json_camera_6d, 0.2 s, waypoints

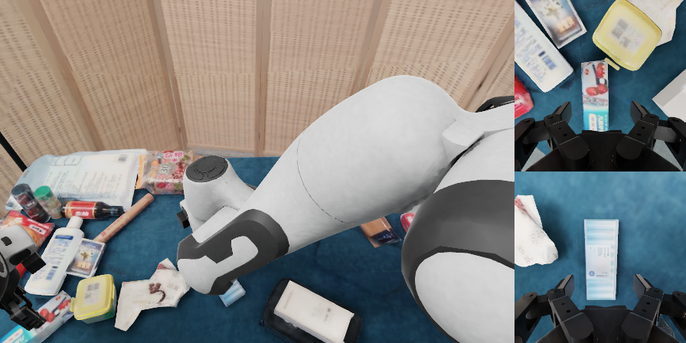R -84 219 770, -1 69 73, 79 -44 42, 77. L -457 273 664, 0 66 75, 76 49 -43, 78. Camera 784, 1 -68 -73
{"right": {"position": [-0.084, 0.219, 0.770], "rotation": [-0.608, -0.582, 0.541, 0.794, -0.438, 0.422], "gripper": 0.077}, "left": {"position": [-0.457, 0.273, 0.664], "rotation": [0.648, -0.568, 0.507, 0.762, 0.486, -0.428], "gripper": 0.078}}

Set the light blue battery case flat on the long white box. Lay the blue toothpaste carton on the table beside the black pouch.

{"right": {"position": [-0.090, 0.231, 0.791], "rotation": [-0.598, -0.587, 0.546, 0.802, -0.435, 0.411], "gripper": 0.077}, "left": {"position": [-0.469, 0.300, 0.690], "rotation": [0.648, -0.551, 0.526, 0.761, 0.480, -0.436], "gripper": 0.078}}
